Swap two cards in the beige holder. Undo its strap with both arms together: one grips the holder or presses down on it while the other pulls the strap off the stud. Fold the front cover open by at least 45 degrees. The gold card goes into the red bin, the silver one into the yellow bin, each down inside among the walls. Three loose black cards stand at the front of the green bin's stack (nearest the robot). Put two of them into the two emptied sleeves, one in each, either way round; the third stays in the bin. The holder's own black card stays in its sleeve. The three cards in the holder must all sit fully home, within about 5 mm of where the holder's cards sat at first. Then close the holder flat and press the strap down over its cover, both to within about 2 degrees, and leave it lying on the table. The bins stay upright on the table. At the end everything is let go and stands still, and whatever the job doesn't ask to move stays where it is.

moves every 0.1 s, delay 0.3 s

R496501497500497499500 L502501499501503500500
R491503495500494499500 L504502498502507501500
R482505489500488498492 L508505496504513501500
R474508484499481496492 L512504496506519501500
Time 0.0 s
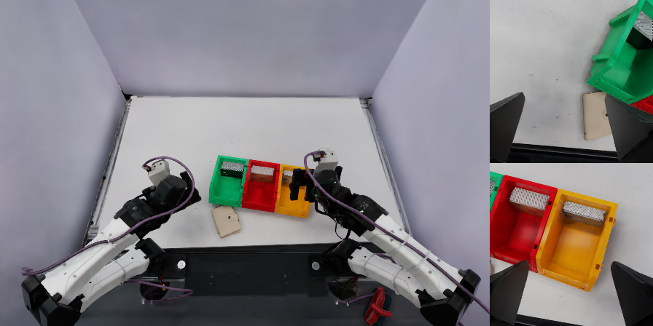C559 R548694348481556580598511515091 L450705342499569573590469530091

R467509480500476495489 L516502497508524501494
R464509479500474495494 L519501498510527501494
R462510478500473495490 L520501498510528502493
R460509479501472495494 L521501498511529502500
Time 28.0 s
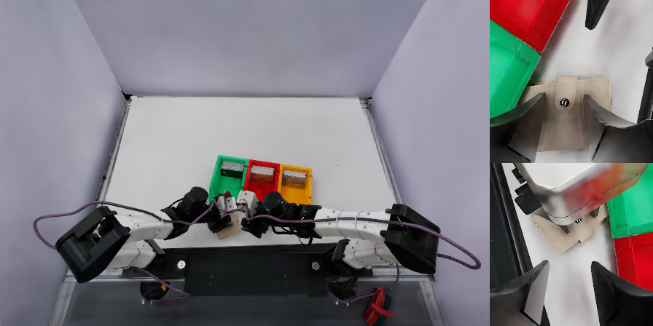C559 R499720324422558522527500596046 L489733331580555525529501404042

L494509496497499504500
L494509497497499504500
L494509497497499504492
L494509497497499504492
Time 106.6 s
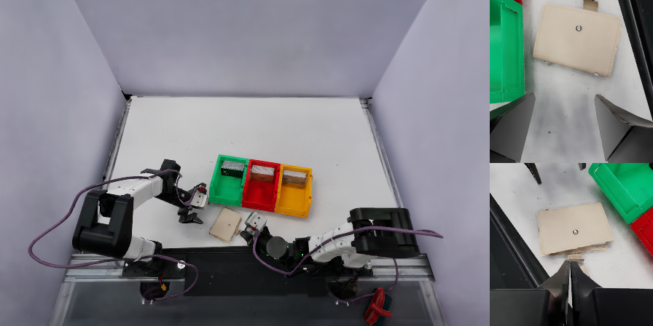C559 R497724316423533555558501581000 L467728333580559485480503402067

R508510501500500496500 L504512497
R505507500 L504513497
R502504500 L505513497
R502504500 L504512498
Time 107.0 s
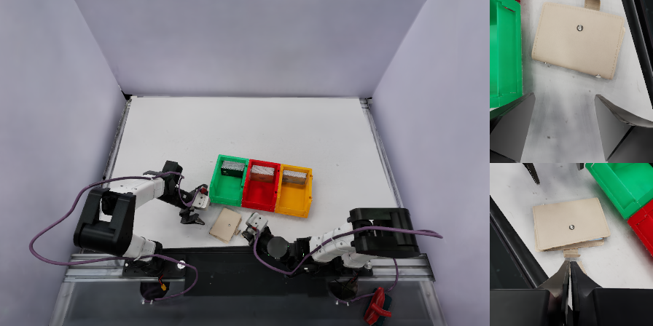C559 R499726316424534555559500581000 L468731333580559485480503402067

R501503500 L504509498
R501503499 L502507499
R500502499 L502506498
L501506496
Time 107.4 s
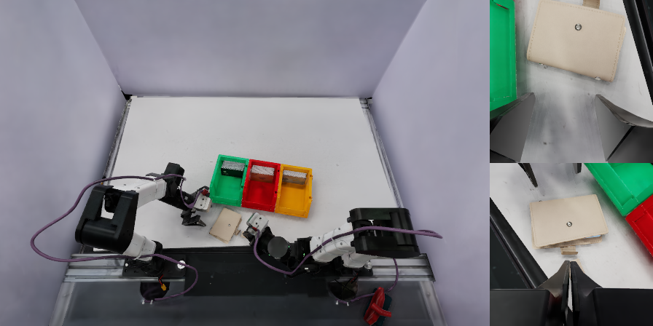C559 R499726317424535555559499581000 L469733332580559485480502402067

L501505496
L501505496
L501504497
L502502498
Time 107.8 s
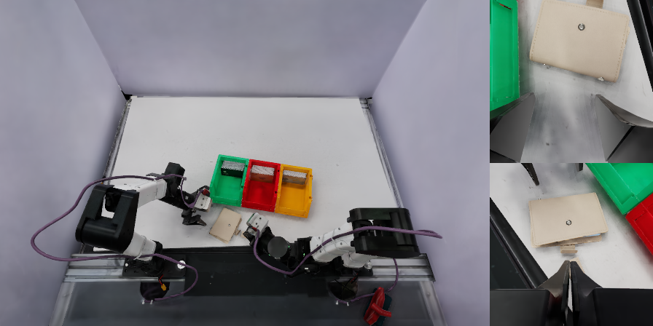C559 R500727317424535555559499581000 L469733333580558485480503402067

L502500499
hold
hold
hold
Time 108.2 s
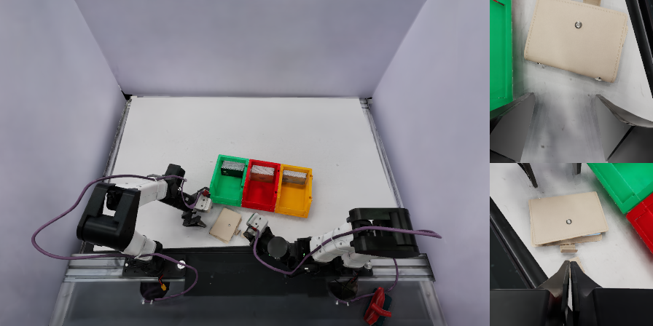C559 R500727317425536555558498581000 L469735332580558484480501402067

hold
L502500499
L503500498
L504500497
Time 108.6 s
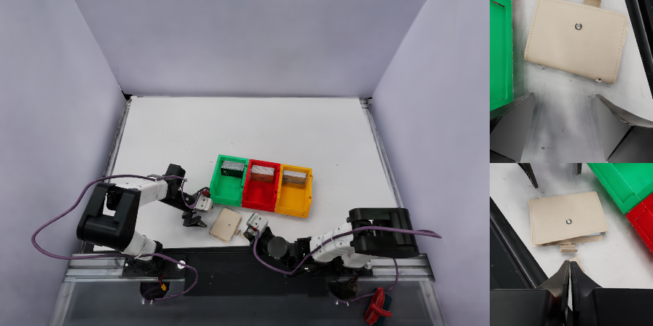C559 R500727317425536555558498581000 L469734332580558484480501402067

L505500498
L505499499
L506498500
L506497501
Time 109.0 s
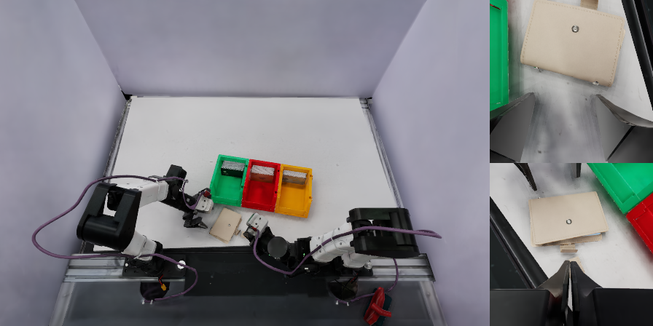C559 R500727317425536555558498581000 L470735330580558483480499402067

L506497502
L505497502
L505497501
L505497501
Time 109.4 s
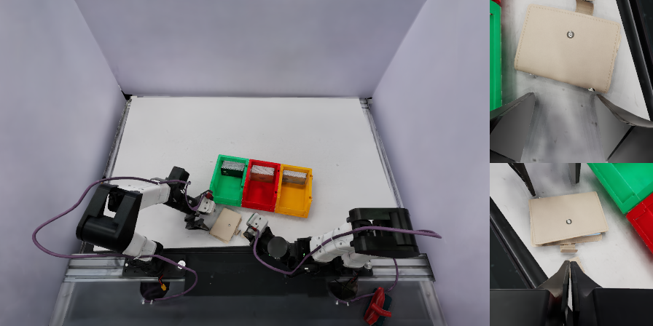C559 R500727317425536555558498581000 L472735329580558483480499402067

L505497501
L505498501
L504498501503500500500
L504498501503500501500
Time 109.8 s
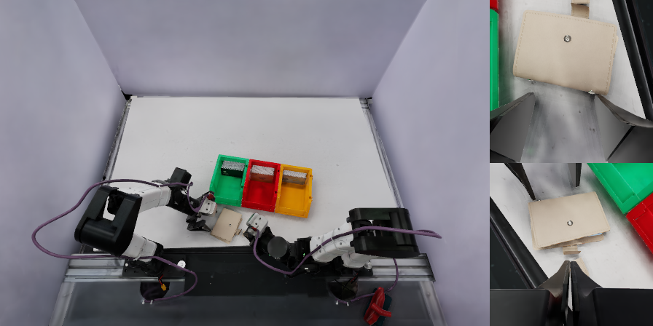C559 R500727317425536555558498581000 L473735328580557482480499402067

L504498502503499501500
L504498501503499501500
L504499502504499501500
L504499502504499501500
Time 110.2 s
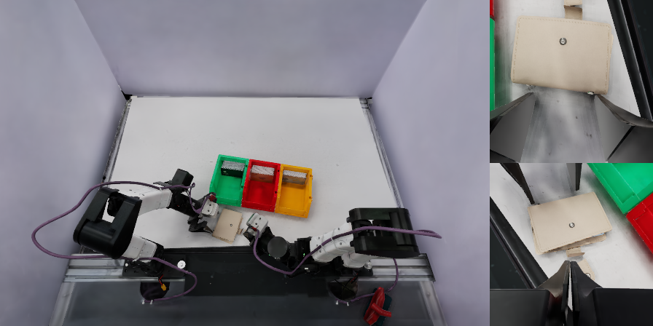C559 R500727317425536555558498581000 L475735327580557482479498402067

L503500502504499501500
L502500503503499502500
L500501504503499502500
L499501505503499502500
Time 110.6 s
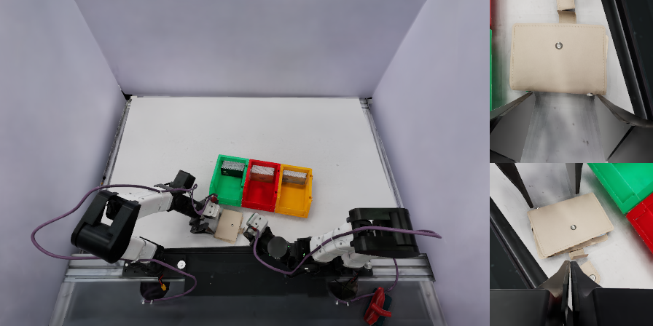C559 R500727317425536555558498581000 L477734325581556482479499402067

L498501506504499502500
L498501506504499502500
L498501506504499502500
L498501506504499502500
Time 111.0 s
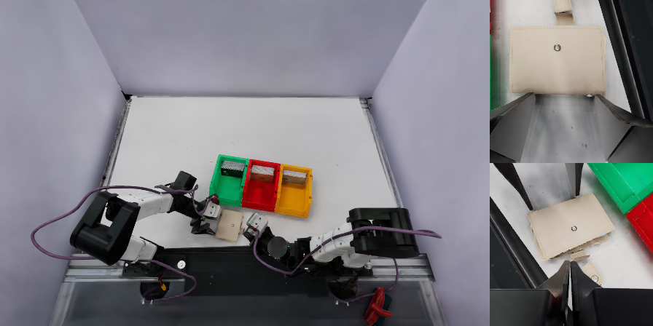C559 R500727317425536555558498581000 L477734325581556482479498402067

L498501505503499502500
L498501503
L499501501
hold
hold
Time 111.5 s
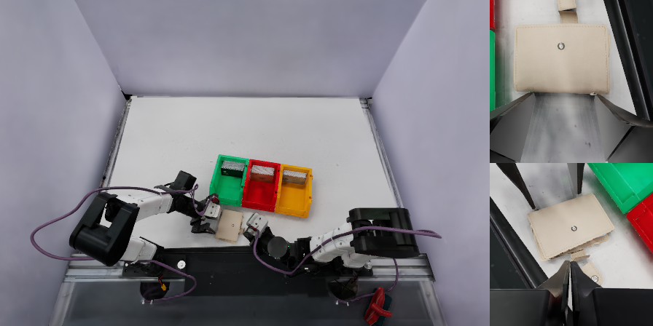C559 R500727317425536555558498581000 L477734326580557484480501402067

hold
R498503499
R497506498500499499500
R495508498
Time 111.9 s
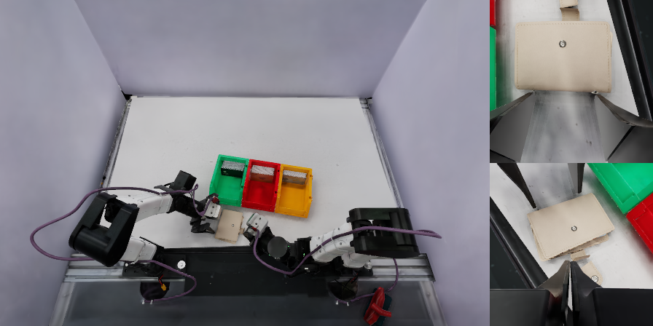C559 R500727317425536555558498581000 L477735327580558484480501402067

R493505498499499501500
R490502498499498502500
R489500497498498503500
R489496497499498504500
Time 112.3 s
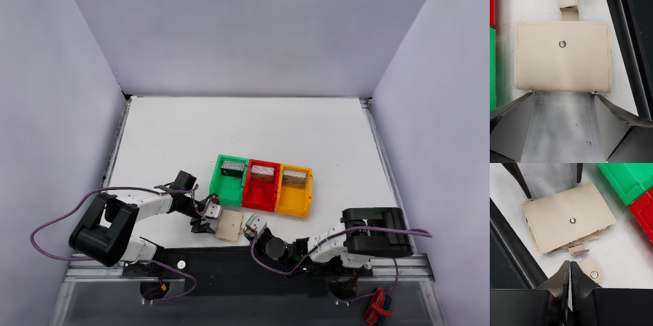C559 R501732316427540555558496581000 L477735327580558484480501402067

R490496498499498504500
R491495499499499505500
R492496499500499505500
R491497499500499504500
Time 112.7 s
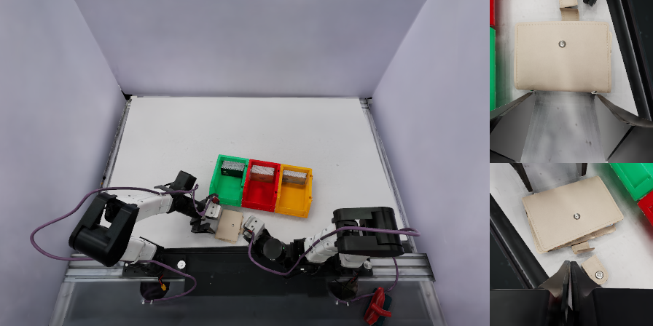C559 R500734316426541553557496582000 L477735327580558484480501402067

R492497499500499504500
R492497500500500504500
R492496499500500505500
R492496500500500505500
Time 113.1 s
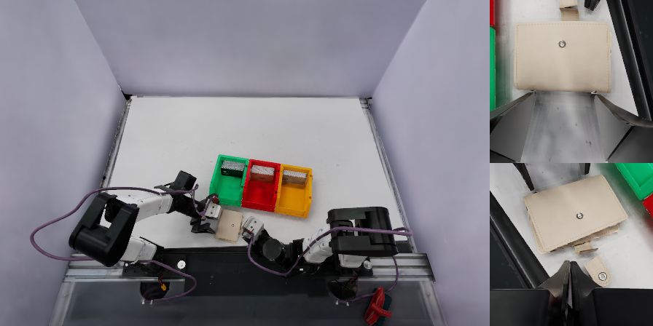C559 R499735316426542553556496582000 L477735327580558484480501402067

R494496500500500504500
R495496501
R496496500
R496496500
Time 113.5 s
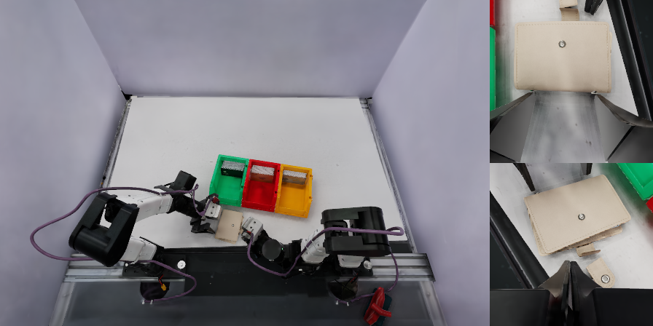C559 R498736316425540553557497582000 L477735327580558484480501402067

R496496500
R496496500
R496497500
R496497499
R497497500
R499498500
hold
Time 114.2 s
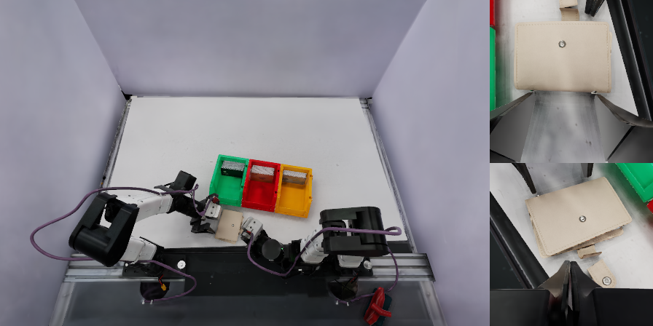C559 R497735316425539553557497582000 L477735327580558484480501402067

hold
hold
hold
R499500500
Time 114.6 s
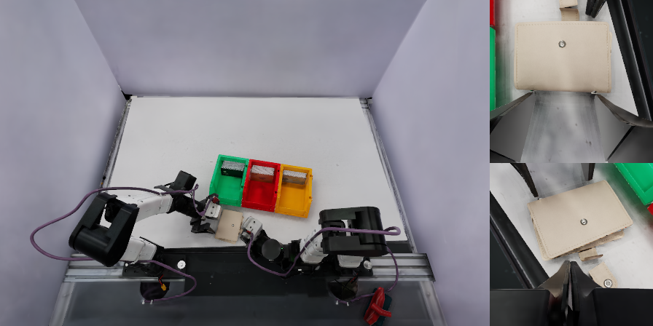C559 R497735316424538553557498582000 L477735327580558484480501402067

R497500501
R496500501
R495501502
R496502502
R497503502
R496502502
R496502503
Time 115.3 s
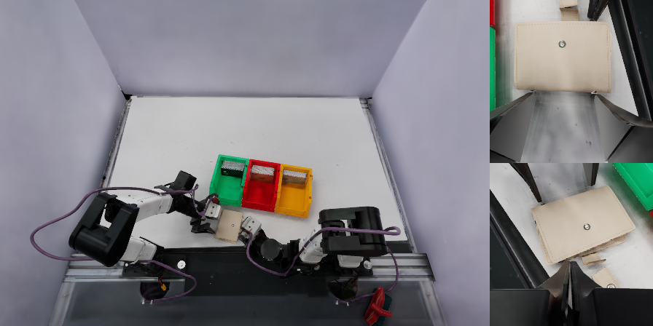C559 R495734315424538552556499583000 L477735327580558484480501402067

R496501503
R495499503
R494497503
R493496503
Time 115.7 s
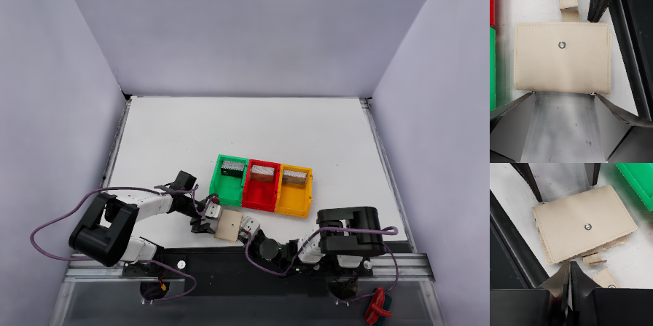C559 R495735316424538552556499583000 L477735327580558484480501402067

R493494503
R492491503
R492489503
R492486503
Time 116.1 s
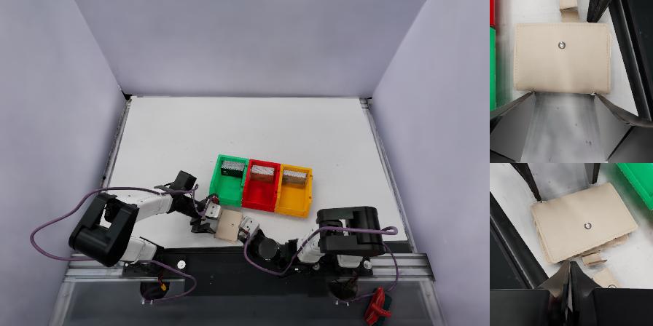C559 R495735316425540552556498583000 L477735327580558484480501402067

R491486502
R492486502500500503500
R492487502500500504500
R492487503501500504500
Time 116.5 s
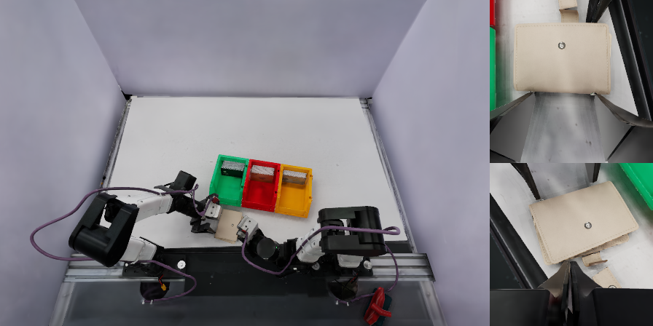C559 R495735316425541552556497583000 L477735327580558484480501402067

R492487502501500504500
R492487503501500504500
R492488502501500504500
R492489502501500505500
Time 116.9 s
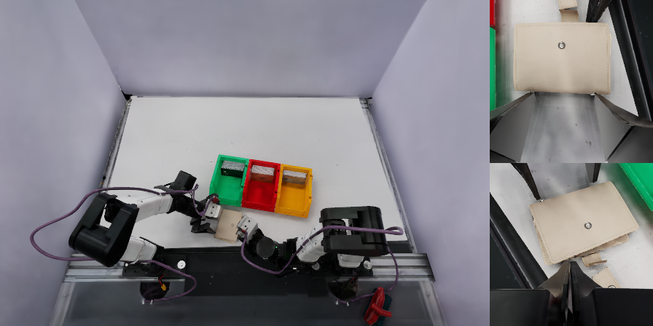C559 R495735316426542552556497583000 L477735327580558484480501402067

R492490501500500504500
R492490501500500505500
R492491501500500505500
R492491501500500505500
